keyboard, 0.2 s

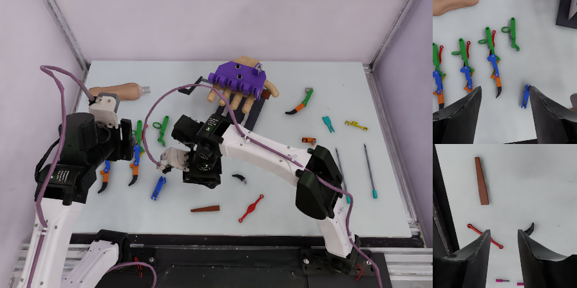R -31 837 375, -23 97 -6, -6 5 100, 33. L -255 688 423, 13 53 84, 99 1 -16, 59. Camera 958, -1 86 51, 100 1 0

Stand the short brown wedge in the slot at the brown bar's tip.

R> a13 f16 s22 i1 q4 l4
